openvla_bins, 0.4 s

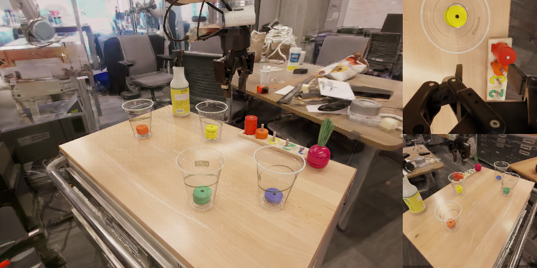R 92 -117 631, 6 88 47, 72 -36 59, 60. Camera 355, -2 -88 -47

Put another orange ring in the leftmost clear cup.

163 132 125 128 128 127 194
